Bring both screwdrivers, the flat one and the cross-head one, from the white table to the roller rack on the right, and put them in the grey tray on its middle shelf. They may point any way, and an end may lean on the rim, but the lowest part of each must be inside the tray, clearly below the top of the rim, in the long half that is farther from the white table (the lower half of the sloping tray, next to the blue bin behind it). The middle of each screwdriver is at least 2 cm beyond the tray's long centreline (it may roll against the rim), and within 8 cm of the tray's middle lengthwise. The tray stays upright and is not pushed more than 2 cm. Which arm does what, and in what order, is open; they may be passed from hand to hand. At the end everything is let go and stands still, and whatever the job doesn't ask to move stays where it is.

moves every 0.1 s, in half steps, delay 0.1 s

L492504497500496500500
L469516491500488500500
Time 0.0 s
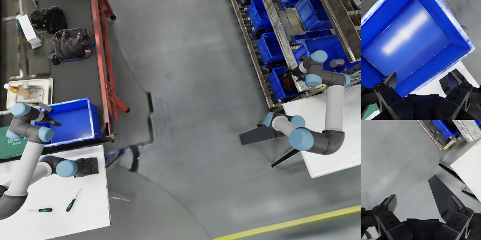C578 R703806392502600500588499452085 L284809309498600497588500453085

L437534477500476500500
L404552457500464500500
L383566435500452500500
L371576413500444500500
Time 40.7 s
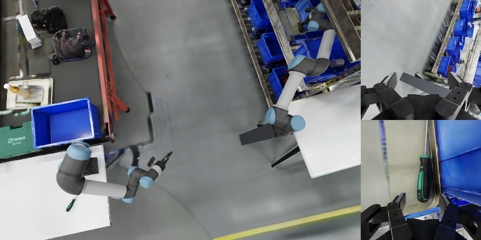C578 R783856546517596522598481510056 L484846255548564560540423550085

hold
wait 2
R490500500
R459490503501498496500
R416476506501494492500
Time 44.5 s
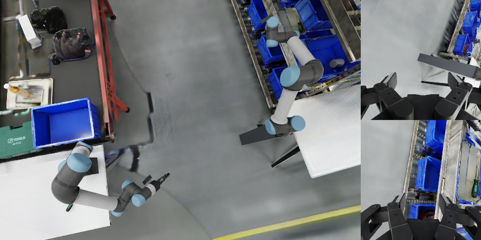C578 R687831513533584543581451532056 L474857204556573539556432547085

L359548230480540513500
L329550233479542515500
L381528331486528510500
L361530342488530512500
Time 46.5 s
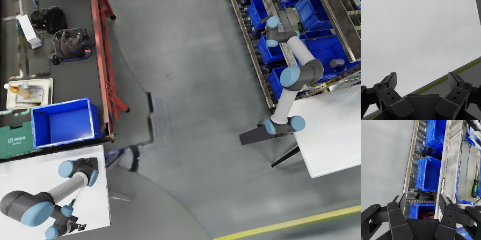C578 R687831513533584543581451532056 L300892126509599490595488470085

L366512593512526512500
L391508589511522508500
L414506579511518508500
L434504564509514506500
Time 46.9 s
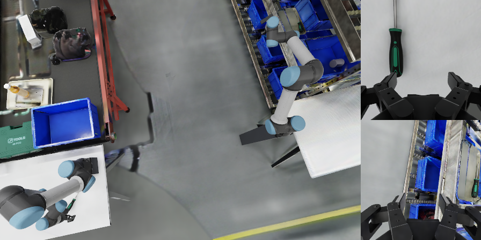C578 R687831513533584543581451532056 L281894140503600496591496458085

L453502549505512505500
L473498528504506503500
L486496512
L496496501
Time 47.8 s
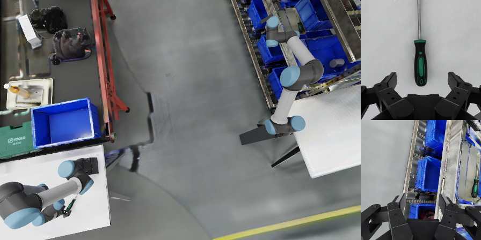C578 R687831513533584543581451532056 L273895149500600501588500452085

hold
hold
L503510509500500500477
L506518515500498500477
L508526522500498500478
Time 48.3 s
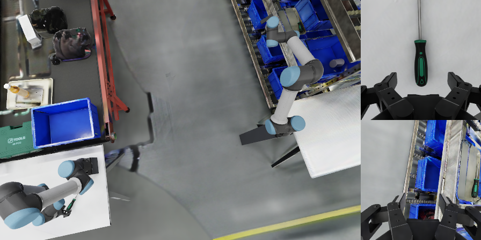C578 R687831513533584543581451532056 L273896150500600500588500452069

L509526520500498500493
L508528522500498500500
L506518515
L506520513500498498486
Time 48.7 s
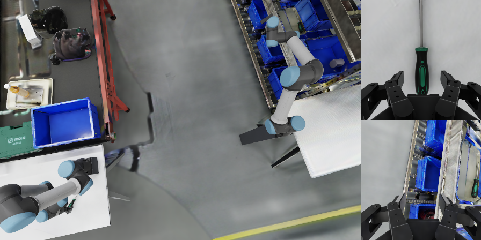C578 R687831513533584543581451532056 L274900153499600500589500454062

L506524511500500498486
L509532516500500498487
L509532516
L509532516
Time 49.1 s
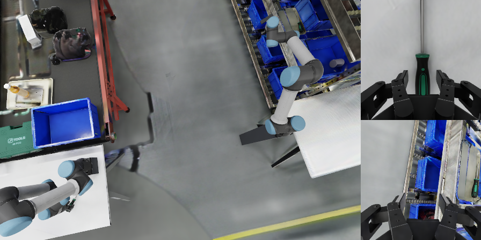C578 R687831513533584543581451532056 L275904155500600500589500454048

L510530514
L507522509500500500492
L503516505500500500492
L502508502502500498487
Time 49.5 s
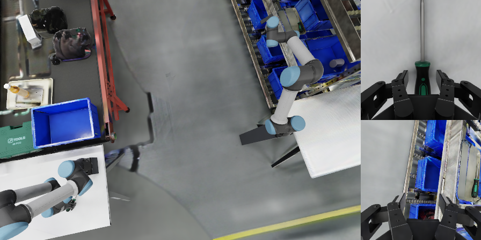C578 R687831513533584543581451532056 L276908157499600499589500454044

L504504503502500498495
L502500500500500498490
L500498500500500500495
L500496500500500500490
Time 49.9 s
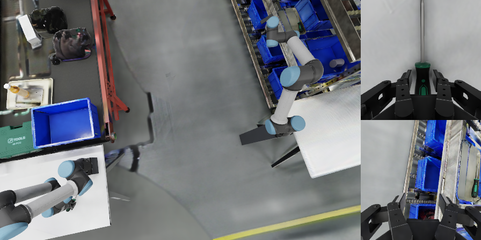C578 R687831513533584543581451532056 L276909157500600500589500454033

L502494500500500500495
L502492498500498500489
L502492498500498500494
L500490498500500500475
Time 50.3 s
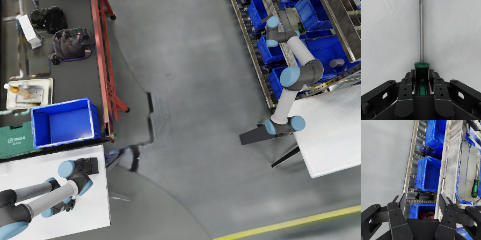C578 R687831513533584543581451532056 L276907157500600500589500454023

L500488500500500500477
L500480500500500500477
L500472500500500500477
L500466498
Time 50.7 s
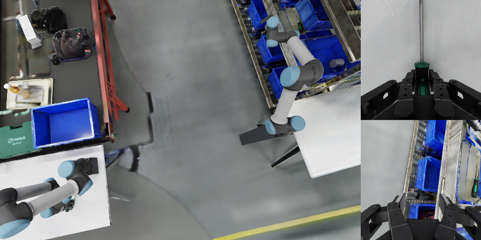C578 R687831513533584543581451532056 L276904157500600500589500454023

L500466500
L500466500
L500466500
L500476498
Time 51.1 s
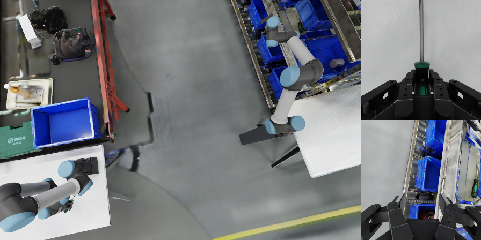C578 R687831513533584543581451532056 L276898157500600500589500454023

L498490498
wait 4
L503500494
L511498484498496500490
L524498466494492497490
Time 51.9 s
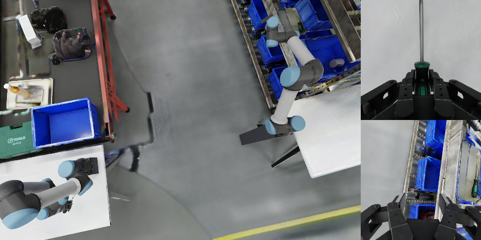C578 R687831513533584543581451532056 L277897156500600500589500454023

L540496446492488497490
L557496427489486494490
L576492414489482494490
L597492405487478492490
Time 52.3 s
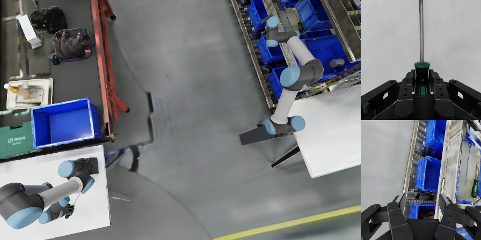C578 R687831513533584543581451532056 L284896146502600495592496461023

L625488400486474489490
L653486400484472485490
L681480405487468482490
L707478418487466480490
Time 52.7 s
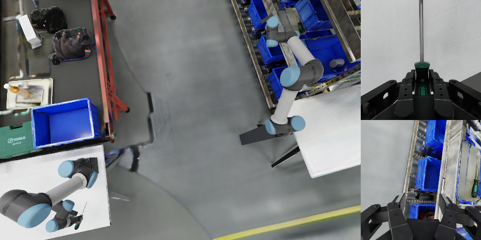C578 R687831513533584543581451532056 L312893126513598485597484480023

L736474435490464478490
L761470459492462476490
L782464489494460475490
L796462526499458471490
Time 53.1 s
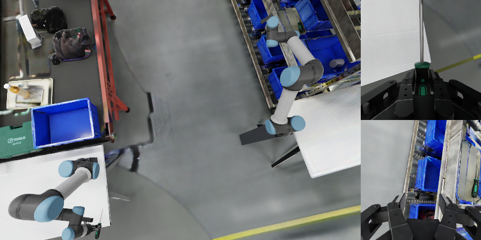C578 R687831513533584543581451532056 L357887116531594485595470505023

L805458566503458472490
L696474554503472482490
L693472580505472483490
L714466614508468479490
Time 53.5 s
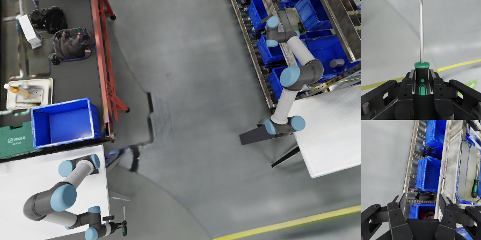C578 R687831513533584543581451532056 L397881125545589493588458522023

L689470605507472483490
L675470627509472485490
L685464664513468484490
L662468645513470486490
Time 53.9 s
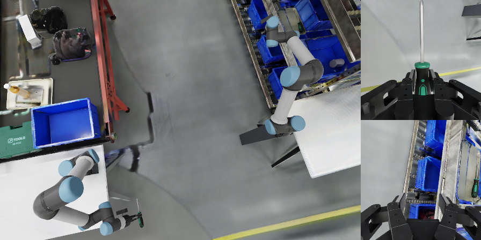C578 R687831513533584543581451532056 L438873151556583509575445538023

L639468660514472488490
L640464692514468488490
L623468671512472490490
L600470673514474492490
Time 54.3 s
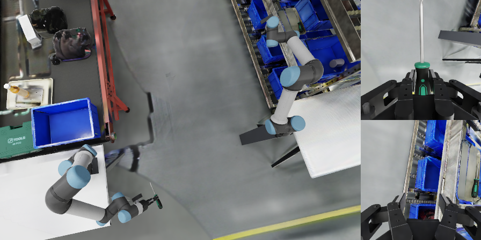C578 R687831513533584543581451532056 L464866183559576527562436546023

L592466696515472493490
L611454766520462491490
L579458749519464493490
L555464724517470495490
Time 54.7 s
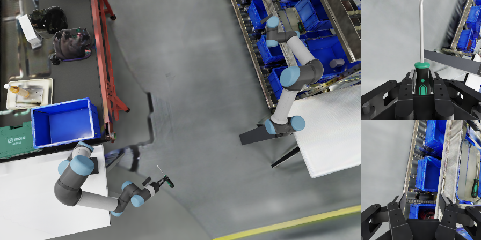C578 R687831513533584543581451532056 L478860216556571543551430550023

L536470695515474496490
L521476660513480498490
L512482618510484500490
L506492572506490501490
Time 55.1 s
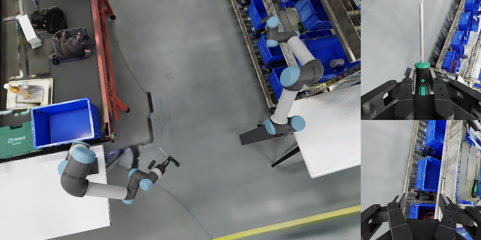C578 R687831513533584543581451532056 L485853252549565558541424550023

L503498531
L500504510
L500504502
hold
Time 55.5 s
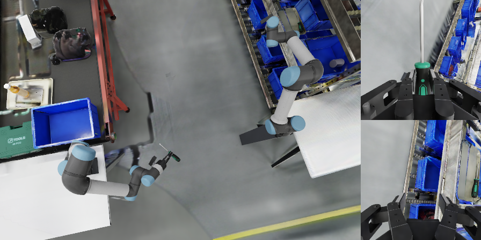C578 R687831513533584543581451532056 L485853256548564560540424550023

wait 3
R482502499502498502500
R430508494505496509500
R353518483507492519500
R271528465509488530500
R203538435509484540500
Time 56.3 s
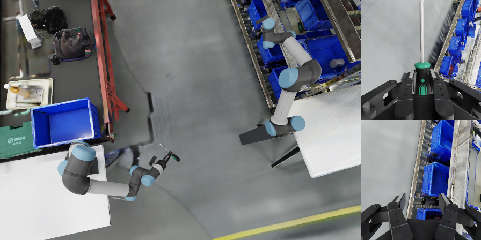C578 R665833510522585548585459534056 L485853256548564560540423550023

R292530448505488529500
R260534418502486535500
R200538369498482544500
R237536380499484538500
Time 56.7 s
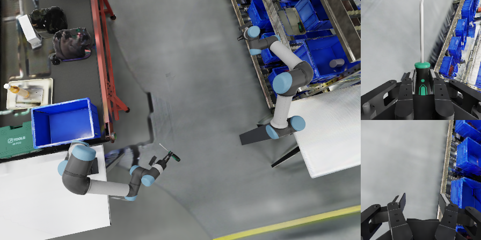C578 R625837499501586552588475540056 L485853256548564560540423550023

R229534340493482539500
R192534273486476546500
R231530296485480540500
R250528256479478541500
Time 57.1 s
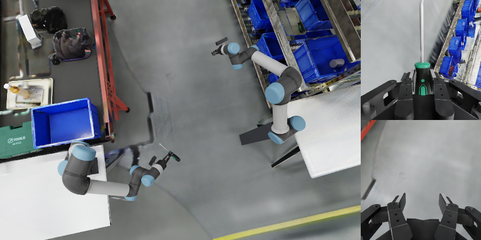C578 R562842459465583544584507553056 L485853256548564560540423550023

R361520352486488522500
R274524218474476536500
R379518331482486519500
R310522189466474533500
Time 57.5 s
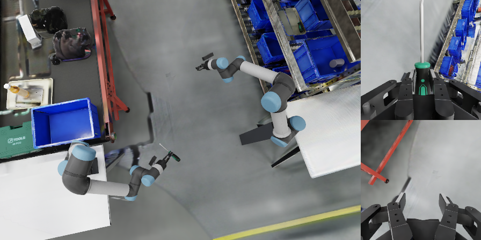C578 R529843420446579528574529560056 L485853256548564560540423550023

R399516318479486517500
R353518174463474526500
R377514126457470523500
R398514170462472520500
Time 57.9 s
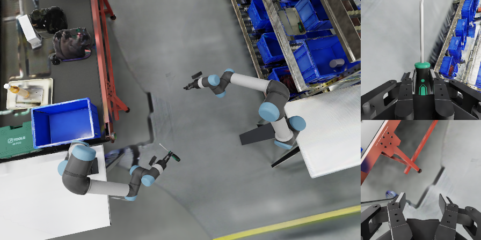C578 R506844368431573504559552561056 L485853256548564560540423550023

R441512181461472512500
R471510160458470509500
R478510202464474506500
R506510239467476502500
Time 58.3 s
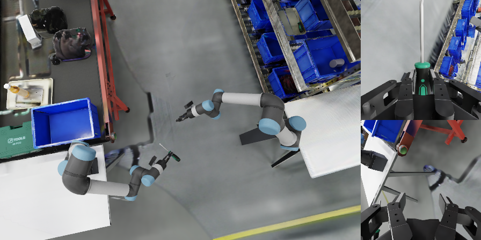C578 R497844315428565477545569556056 L485853256548564560540423550023

R524508242468476499500
R524508277472478497500
R532508327478482496500
R532510359482486497500
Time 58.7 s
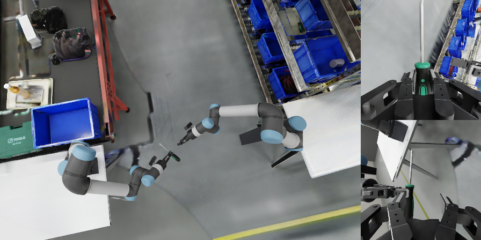C578 R500844274432559457538579549056 L485853256548564560540423550023

R534508362482486497500
R516510440492494497500
R507510485
R502512498
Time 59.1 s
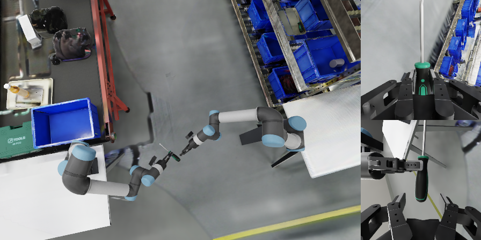C578 R505843256436556448535582545056 L485853256548564560540423550023

R500510498
R500508498
R500510498
R500508498
R500504500
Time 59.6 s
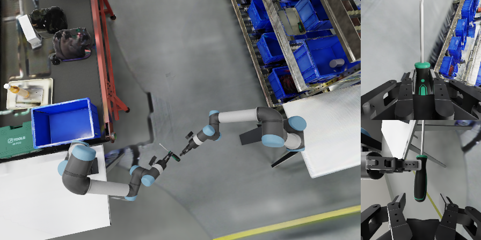C578 R505845256436556448536582545056 L485853256548564560540423550023

hold
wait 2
R493506493
R484512487
R477516482
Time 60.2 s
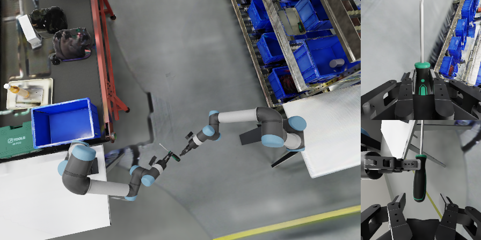C578 R504845255436556447536582545056 L485853256548564560540423550023

R477516482500502498500
R479514482
R479516480
R479514482498500500500
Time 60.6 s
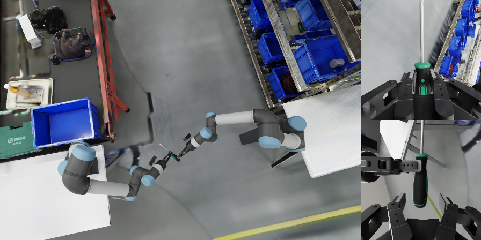C578 R500848252436557448537582544056 L485853256548564560540423550023

R479516482
R482514485
R485512483
R486510485498500498500
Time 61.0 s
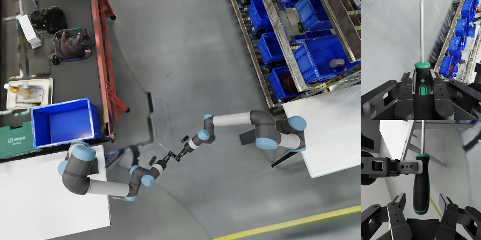C578 R496851249436557448537582544056 L485853256548564560540423550023

R488508490498500498488
R491508494500500498488
R497502495500500500479
R498500498500500500490 L500498500
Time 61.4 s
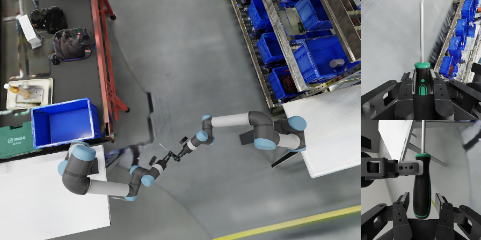C578 R495852248437557447538582543043 L485853256548564560540423550023

R500498498500500500481
R500498500500500500490 L500496500
R500496500500500500467 L500494500
R500494500500500500471 L500494500
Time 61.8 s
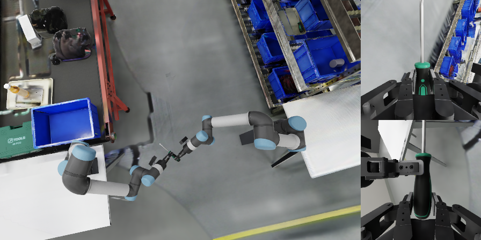C578 R495852247437557448538582543029 L485853256547564560540424550023

R500494500500500500471 L500492500
R500492500500500500471 L500492500
R500492500 L500490500500500500540
R500492500 L500490500500500498540
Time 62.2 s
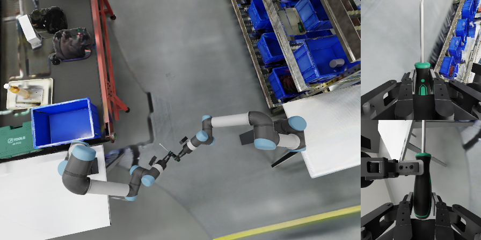C578 R495852247437557448538582543029 L485853256547565560541424550023

R500490500 L500488500500500498540
R500488500 L500488500500500498540
R502480502 L497478495500500500539
R506476503 L495468493500500500526
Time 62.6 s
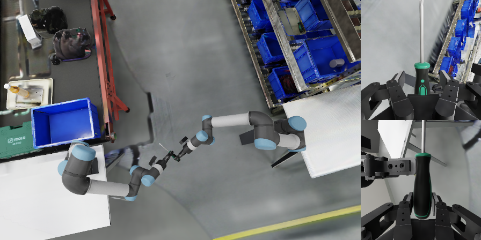C578 R495851247437557448539582543029 L485852256547564560540423550072

R507470505 L494460489500500500513
R507472507 L494460489
R503480507 L497472491
R501488504 L499482494
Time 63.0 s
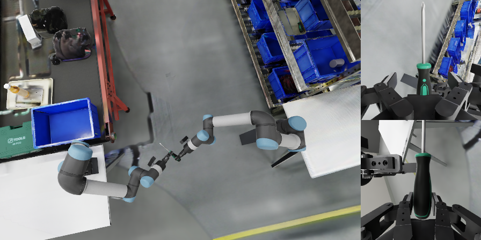C578 R496847248437557448539582543029 L484847255547564561541424550085

R499494504 L501492496
R499494504 L501494496
R500496502 L501494496
L501494496
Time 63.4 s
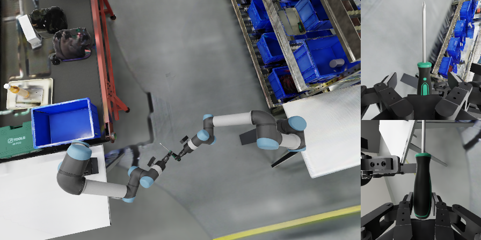C578 R496846248437557448538582543029 L484846255547564560540423550085

L500496498
hold
hold
R495500519502502500490
R482500570508508503490
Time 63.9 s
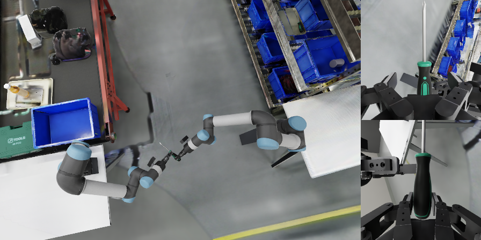C578 R496846248437557448538582543029 L484846255547564560540423550085

R466502650518514503490
R458502734528522503490
R461500812538528502490
R479498720526520502490
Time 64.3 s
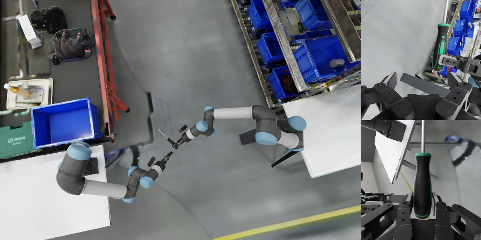C578 R489847286431563465543575550029 L484846255547564560540423550085

R496498759531522497490
R524500831540528493490
R523498792536526494490
R558496810537526488490
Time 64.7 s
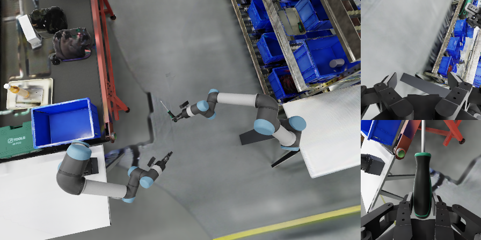C578 R490846332429569488551564558029 L484846255547564560540423550085

R608494867542528479490
R599494823538524482490
R640492820537524476490
R703490853536528466490
